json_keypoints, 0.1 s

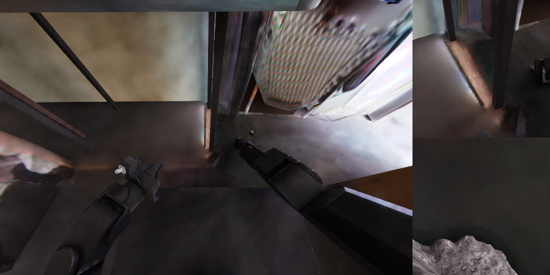R 587 -226 19, 44 -25 -86, -44 -90 3, 99. L 346 158 398, 83 -42 -37, -45 -89 0, 0. Base. Camera 219 26 770, 50 0 -86, 0 -100 0
{"right": {"points": [533.4, -196.5, 121.9, 612.9, -173.0, 16.7, 560.4, -279.7, 20.5]}, "left": {"points": [247.1, 208.3, 442.7, 342.0, 149.4, 397.7, 351.0, 167.2, 397.7]}, "base": [0.0, 0.0, 0.000]}

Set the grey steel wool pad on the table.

{"right": {"points": [532.4, -188.9, 117.5, 612.0, -163.3, 12.6, 559.5, -271.1, 15.1]}, "left": {"points": [247.1, 208.5, 442.6, 342.0, 149.5, 397.8, 351.0, 167.3, 397.8]}, "base": [0.2, 0.2, 0.000]}
